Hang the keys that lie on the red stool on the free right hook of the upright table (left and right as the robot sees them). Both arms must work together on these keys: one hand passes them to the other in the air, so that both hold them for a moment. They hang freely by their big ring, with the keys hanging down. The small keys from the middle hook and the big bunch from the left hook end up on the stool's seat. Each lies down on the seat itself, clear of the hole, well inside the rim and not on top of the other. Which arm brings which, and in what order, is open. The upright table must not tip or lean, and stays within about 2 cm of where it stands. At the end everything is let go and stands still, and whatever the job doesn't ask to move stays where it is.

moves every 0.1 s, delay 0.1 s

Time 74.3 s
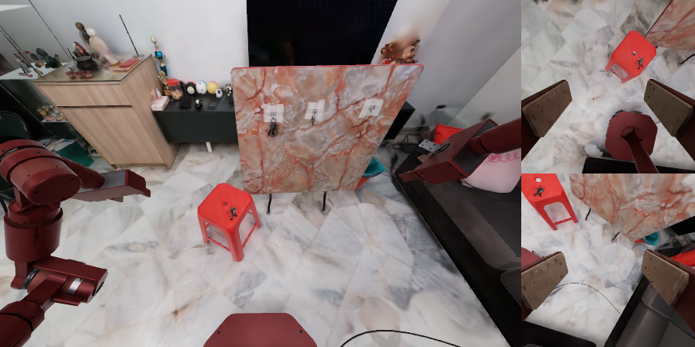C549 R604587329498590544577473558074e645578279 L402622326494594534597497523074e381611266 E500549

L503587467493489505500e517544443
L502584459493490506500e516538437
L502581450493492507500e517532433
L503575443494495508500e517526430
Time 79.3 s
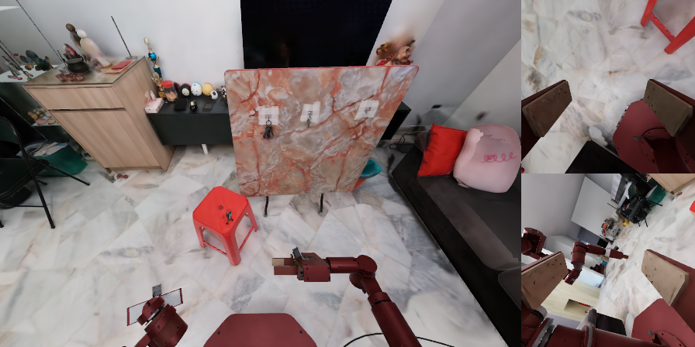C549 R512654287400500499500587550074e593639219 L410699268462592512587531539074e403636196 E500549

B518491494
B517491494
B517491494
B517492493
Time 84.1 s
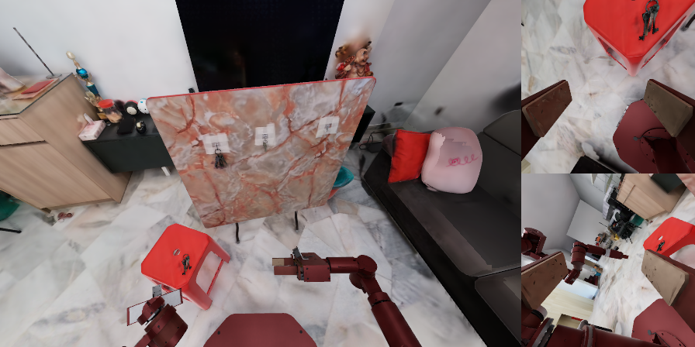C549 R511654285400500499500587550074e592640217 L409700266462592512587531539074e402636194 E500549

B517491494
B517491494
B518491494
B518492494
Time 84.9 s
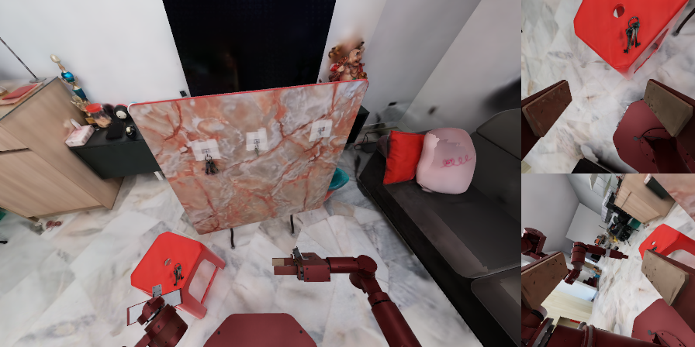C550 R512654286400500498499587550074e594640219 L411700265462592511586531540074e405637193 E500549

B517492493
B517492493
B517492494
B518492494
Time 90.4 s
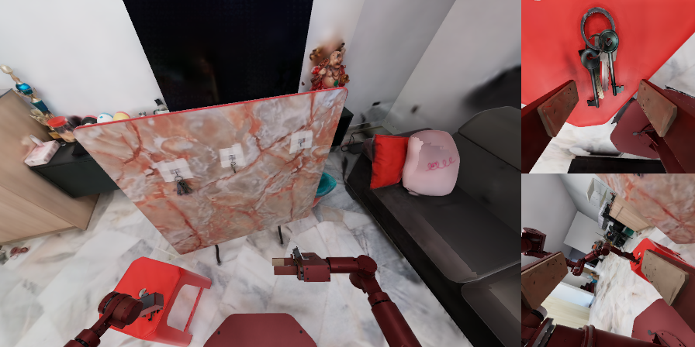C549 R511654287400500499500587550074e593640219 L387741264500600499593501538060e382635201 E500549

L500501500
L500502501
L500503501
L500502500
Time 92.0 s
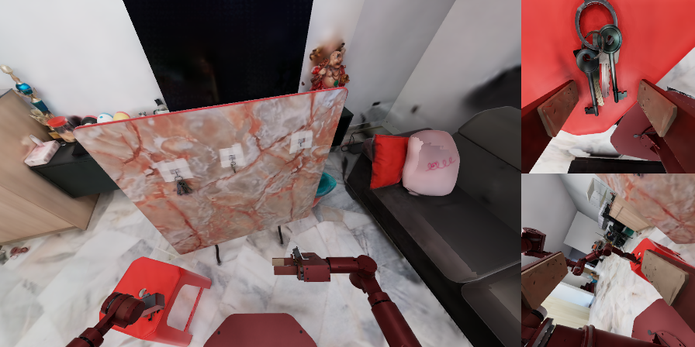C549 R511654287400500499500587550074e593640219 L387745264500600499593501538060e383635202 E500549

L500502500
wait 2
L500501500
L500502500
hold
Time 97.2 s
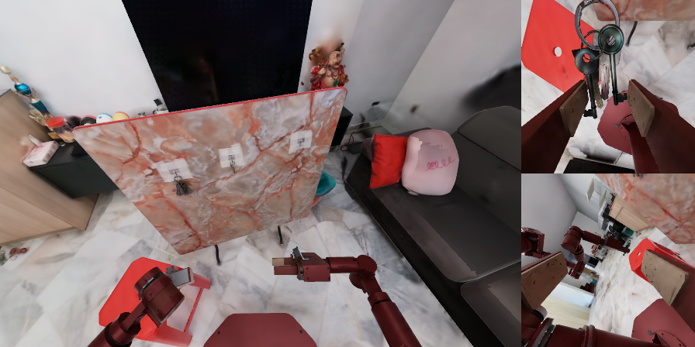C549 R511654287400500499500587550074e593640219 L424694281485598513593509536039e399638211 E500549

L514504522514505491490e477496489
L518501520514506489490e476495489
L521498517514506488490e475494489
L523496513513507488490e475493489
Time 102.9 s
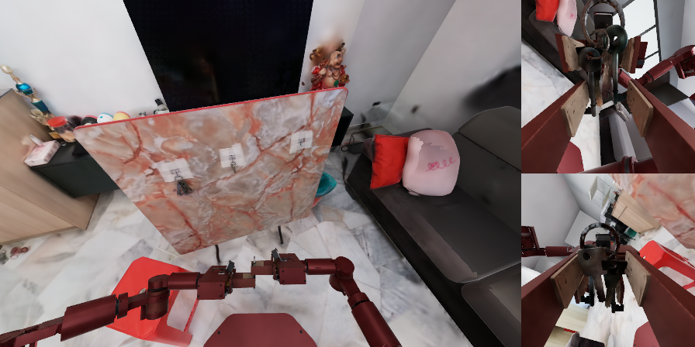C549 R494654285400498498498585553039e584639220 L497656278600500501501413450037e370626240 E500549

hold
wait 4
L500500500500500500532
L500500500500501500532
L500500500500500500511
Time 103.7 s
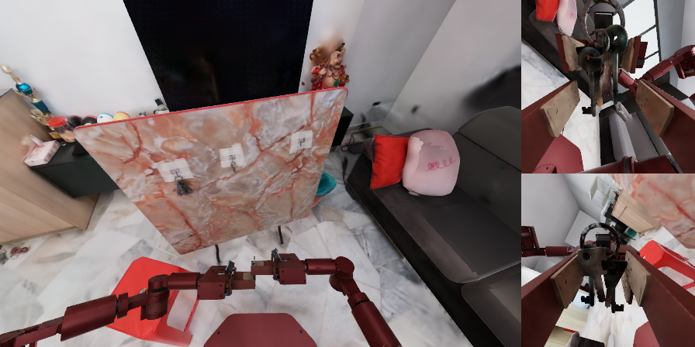C549 R494654285400498498498585553039e584639220 L497657278600500501501413451063e370626240 E500549

hold
hold
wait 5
R519498501e511502498
R553493501e532504494
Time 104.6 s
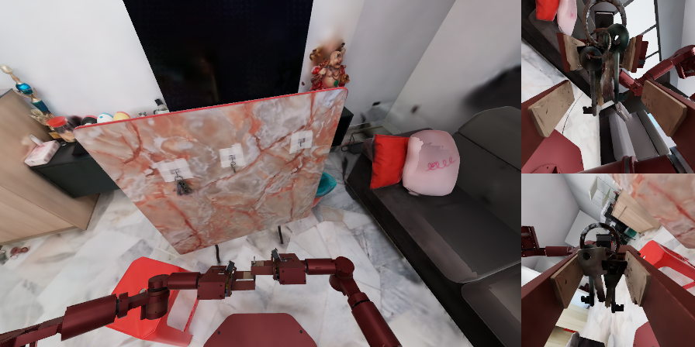C549 R495654285400498498498585553039e585639219 L497657278600500501501413451069e370626240 E500549

R558492499e536504492
R528496498e518501495
R506500500
hold
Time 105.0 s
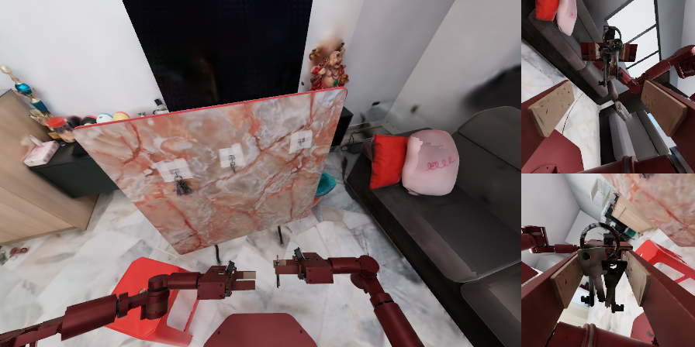C549 R512652285400499498498585553039e595640218 L497657278600500501501413451069e370626240 E500549

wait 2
R499501501500500499490e500500502
R497503506500498495490e501500509
R495505513501496490490e502499520
R494508520503496486490e503497529
R495511528503496482490e504495537
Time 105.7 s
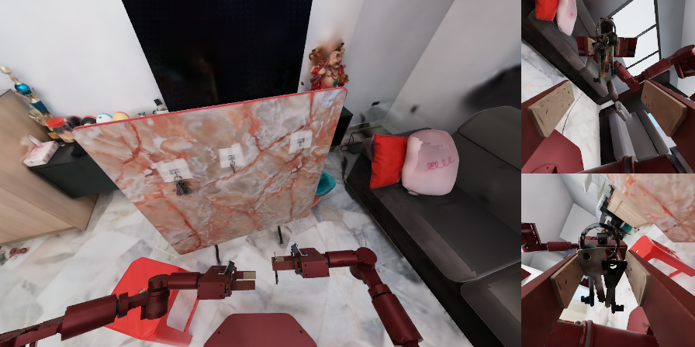C549 R510654289401509494505585553039e595639224 L497657278600500501501413451069e370626240 E500549

R499511538504498477490e505491545
R505510548506501474490e506488548
R513507559508504473490e506483552
R520499570510507472490e506478555
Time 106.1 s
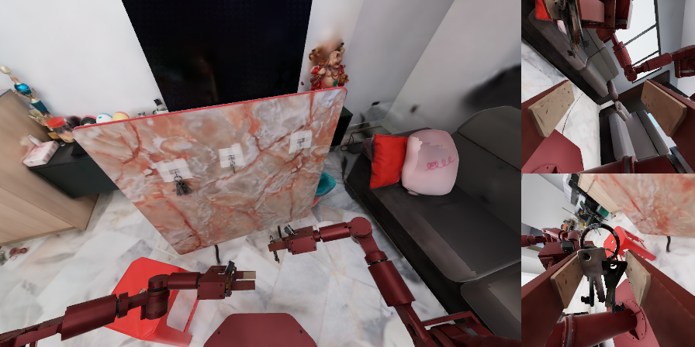C549 R511659307410543495533575558039e597635243 L497657278600500501501413450069e370626240 E500549

R527490579512511472490e507473555
R533478585515515474490e507470551
R538465587517518477490e507467547
R542453585518519480490e507465544
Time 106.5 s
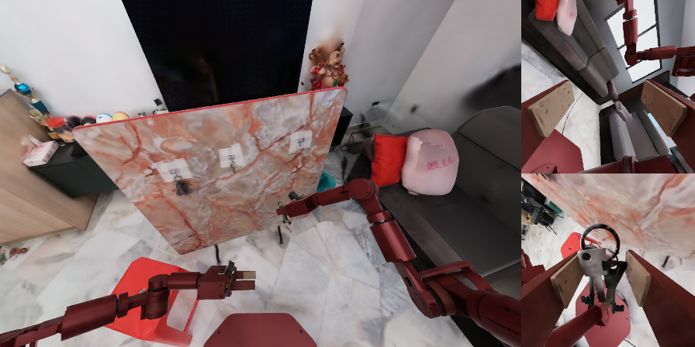C549 R523653341436573521569543558039e600624265 L497657278600500501501413450069e370626240 E500549

R542445577518519483490e506464538
R540438569519519486490e506465533
R536438558518517489490e505468527
R530446544514513493490e504473521
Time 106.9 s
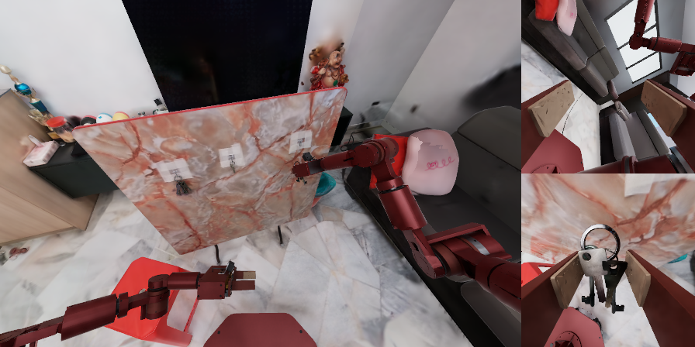C549 R540630373465575556590511542039e602610280 L497657278600500501501413450069e370626240 E500549

R522457531511509495490e503480514
R513474517507506497490e501488508
R504490506502502499490e500496503
R500498501
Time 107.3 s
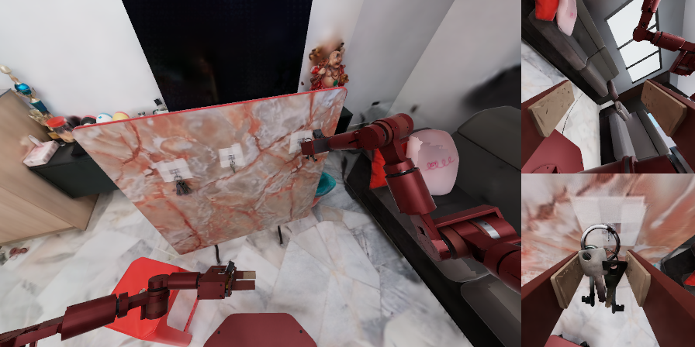C549 R548614384477568570595500531039e603602286 L497657278600500501501413450069e370626240 E500549

hold
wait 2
R499504503501500501490e500503498
R497514512503500502490e500507495
R496526518505500502490e499511492
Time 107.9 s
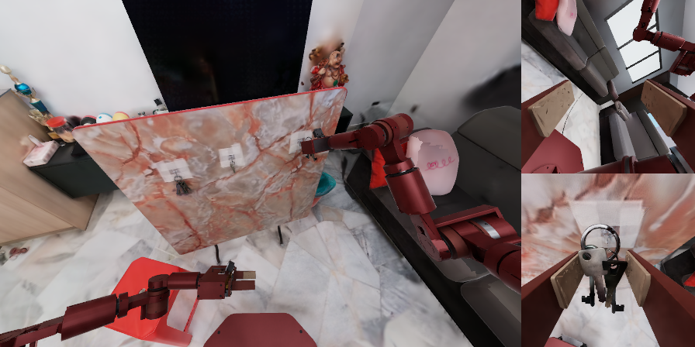C549 R548615386477567571595500531039e603603286 L497657278600500501501413450069e370626240 E500549

R496533520506500501490e498513490
R497532517506500501490e498512491
R498520509504500501490e499508494
R499508503e500503498
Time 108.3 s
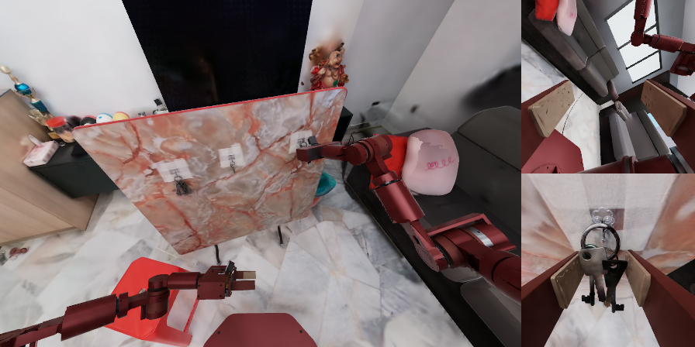C549 R547628393476560576595500530039e603607282 L497657278600500501501413450069e370626240 E500549

hold
hold
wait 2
R500501501
hold
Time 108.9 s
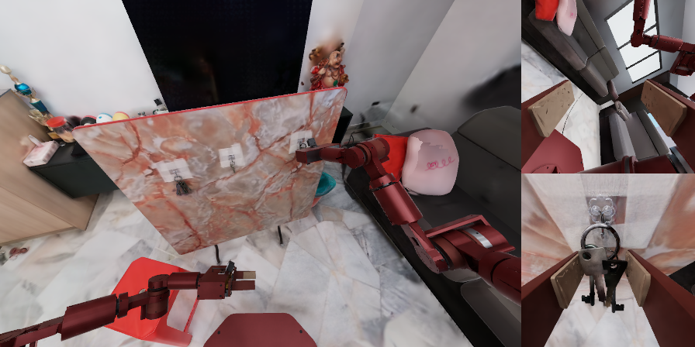C549 R547629394476560577595500531039e603608282 L497657278600500501501413450069e370626240 E500549

R499501501
R499501502
R499501502
R499501502
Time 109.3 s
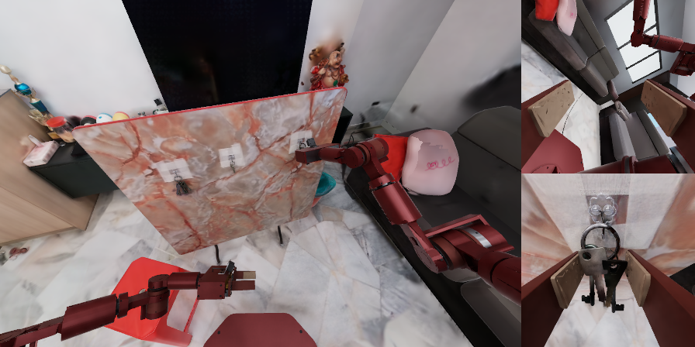C549 R546630394476560576595500531039e602608282 L497657278600500501501413450069e370626240 E500549

R499501502
R500501502
R500501502
R499502502
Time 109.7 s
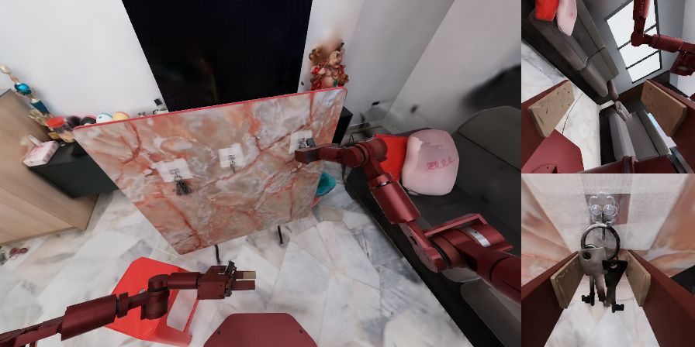C549 R546630395476560577595500531039e602607282 L497657278600500501501413450069e370626240 E500549

R499501502
R500501502
R499501502
R499501502
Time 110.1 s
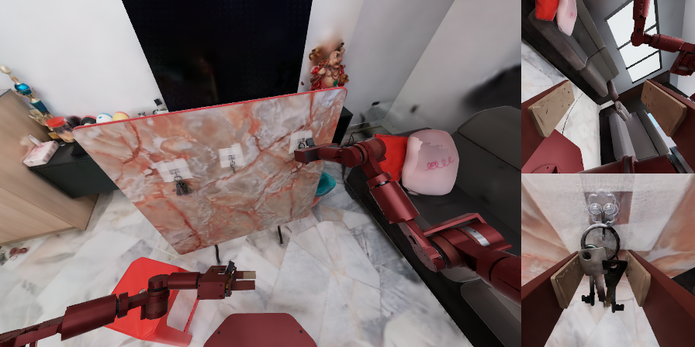C549 R546631396476560576595500531039e601607282 L497657278600500501501413450069e370626240 E500549

R500501502
R500502501
R499502501
R499502502
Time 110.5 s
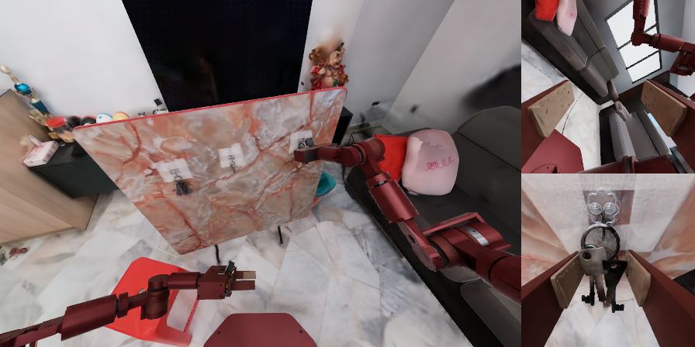C549 R546631396475560577595500531039e601607283 L497657278600500501501413450069e370626240 E500549

R500502502501500501490
hold
R500502501
R500502501501500500490
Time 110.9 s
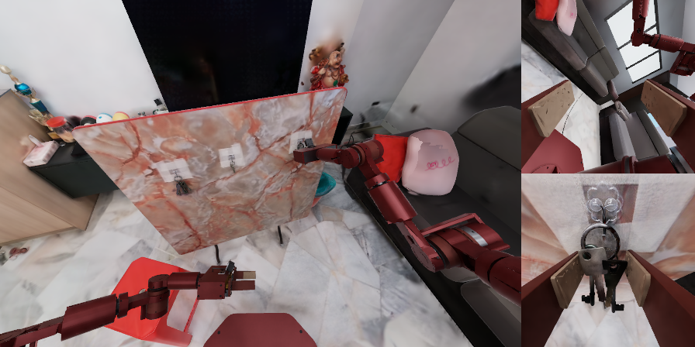C549 R545632397475559577595500531039e600607282 L497657278600500501501413450069e370626240 E500549

R500502501
R500503501502500501490
R500502501
R500503500501500500490
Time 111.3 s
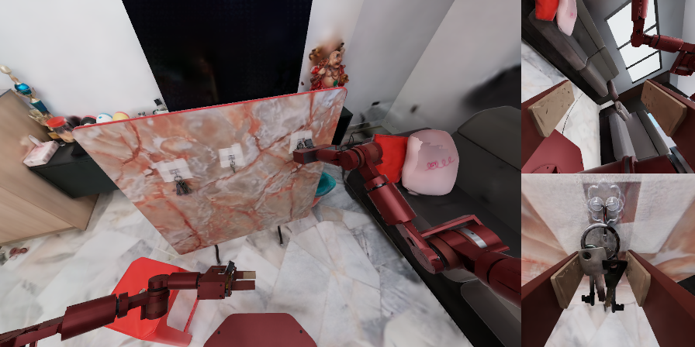C549 R545632397474557578595501531039e601608282 L497657278600500501501413450069e370626240 E500549

R500502501502500500490
R500503501502500501490
R500503501502500501490
R500502501
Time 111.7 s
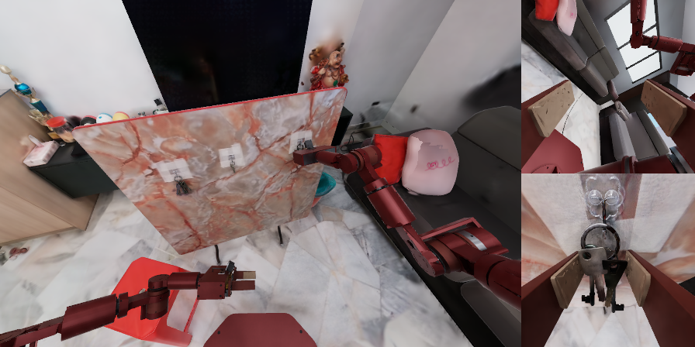C549 R545633398474554580595500531039e601610280 L497657278600500501501413450069e370626240 E500549

R500502501503500501490
R501502501504500501490
R501503501503500501490
R500503501504500501490
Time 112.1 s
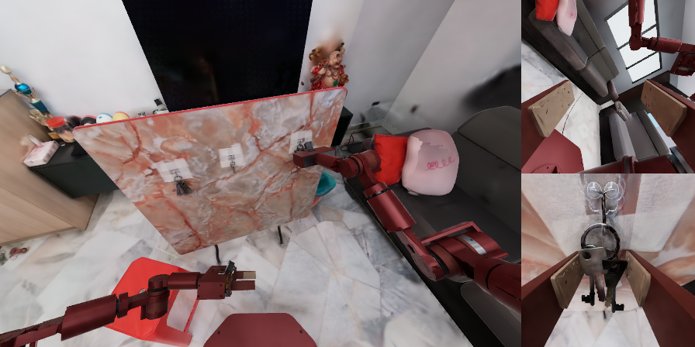C549 R545634398473550582595500531039e601612279 L497657278600500501501413450069e370626240 E500549

R500502501503500501490
R500502501502500501490
R500502501503500501490
R500503501504500501490
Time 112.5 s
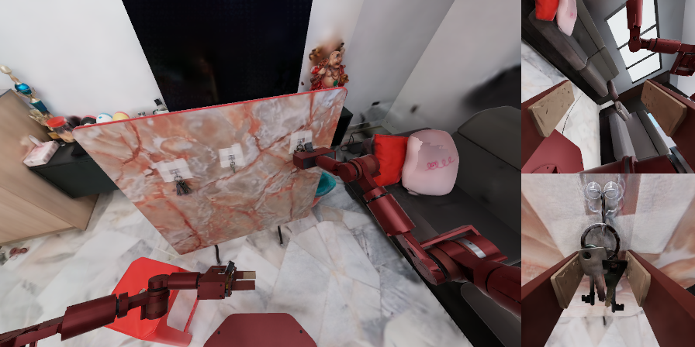C549 R545634398472546584595500531039e602613277 L497657278600500501501413450069e370626240 E500549

R500503501504500501490
R500502501
hold
hold
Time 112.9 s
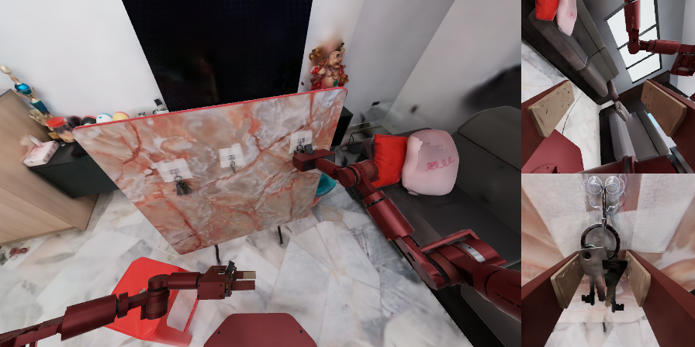C549 R545635399472542586595500531039e602615275 L497657278600500501501413450069e370626240 E500549

hold
hold
R501500500500500500526
R500500500500500500526
R500500500500500500509
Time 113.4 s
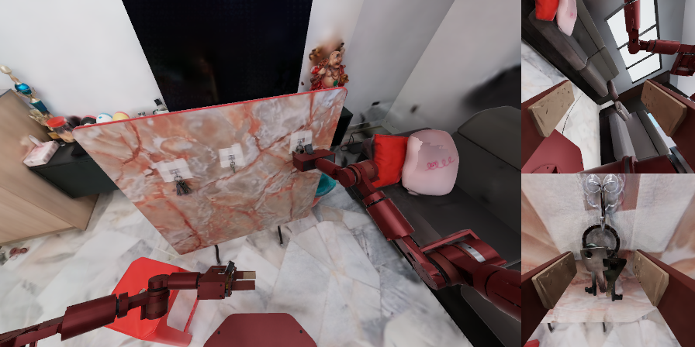C549 R545635399472542586595500531060e602615275 L497657278600500501501413450069e370626240 E500549

hold
hold
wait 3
R501496497
R503492493
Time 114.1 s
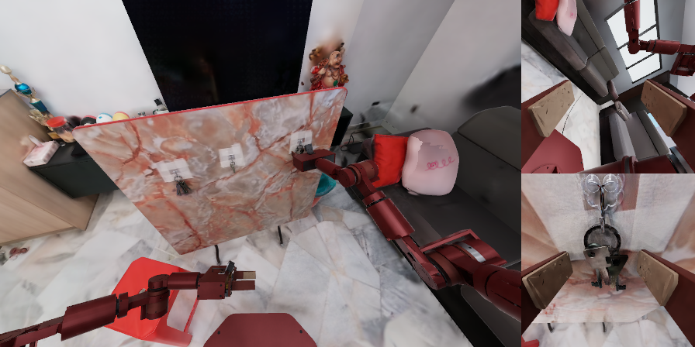C549 R545635399472542586595500531064e603615275 L497657278600500501501413450069e370626240 E500549

R506486487
R508482483
R511478479
R513474475
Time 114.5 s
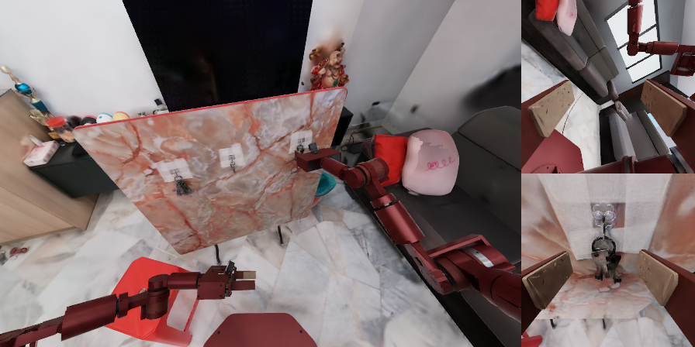C549 R547628392472542586595500531064e607617273 L497657278600500501501413450069e370626240 E500549

R512471473
R514472474
R508484486
R503497497
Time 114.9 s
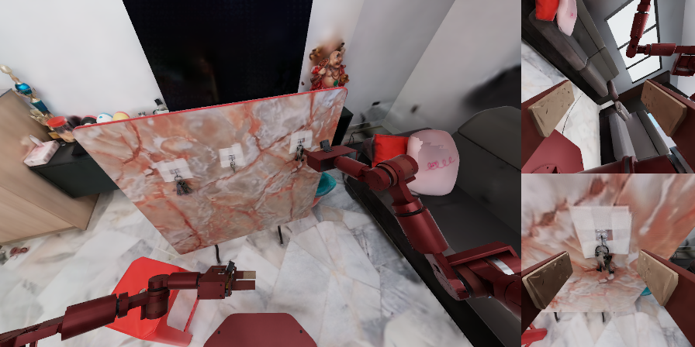C549 R553617382472542586595499531064e614617270 L497657278600500501501413450069e371626240 E500549

hold
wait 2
L501501501501500501500e500499501
L503503503502499502500e501500501
L506505506504498504500e504502499
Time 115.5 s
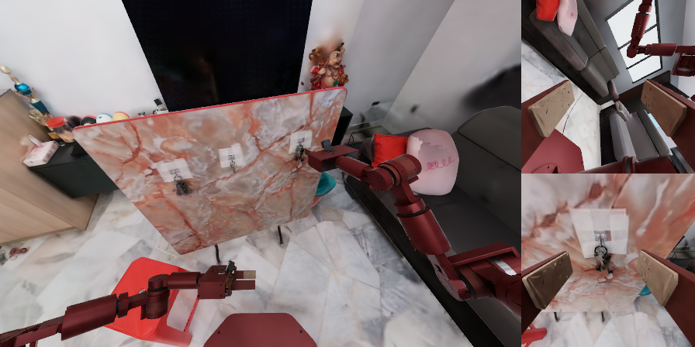C549 R553616382472542586595499531064e615617270 L497657278600501502502413450069e371626240 E500549

L508507510506496506500e506504497
L510509515508494507500e508505496
L511510519509493508500e510506495
L510509525511491510500e512507494
